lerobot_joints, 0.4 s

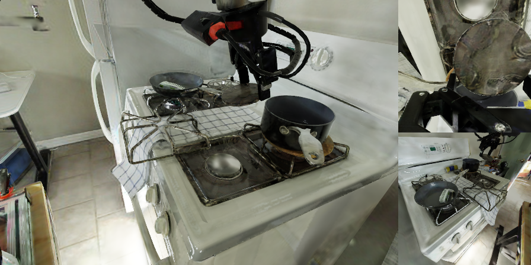R joints 12 -8 -20 -126 -10 137 17, 578 -101 188, 30 -10 -95, 35 94 1, 86. Camera 224 -375 348, 52 67 -53, 81 -59 4
{"j1.pos": 11.5, "j2.pos": -8.4, "j3.pos": -19.7, "j4.pos": -126.0, "j5.pos": -10.0, "j6.pos": 136.9, "j7.pos": 17.3, "grip.pos": 97}

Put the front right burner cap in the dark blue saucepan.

{"j1.pos": 10.5, "j2.pos": 4.2, "j3.pos": -20.4, "j4.pos": -112.3, "j5.pos": -6.4, "j6.pos": 138.9, "j7.pos": 15.6, "grip.pos": 52}
